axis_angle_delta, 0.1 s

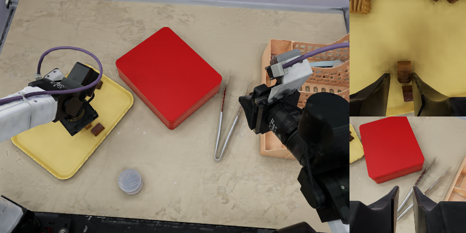R 278 -176 263, 82 45 -35, 46 -88 -4, 18. L 285 226 25, 30 28 -91, 71 -70 1, 32. Camera -3 -43 808, 38 2 -92, 7 -100 1

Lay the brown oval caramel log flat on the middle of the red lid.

right position: 0.0 0.0 0.0; gripper: 1.8
left position: 0.5 -0.3 -0.3; rotation: -0.04 0.97 0.23 0.5; gripper: 3.2
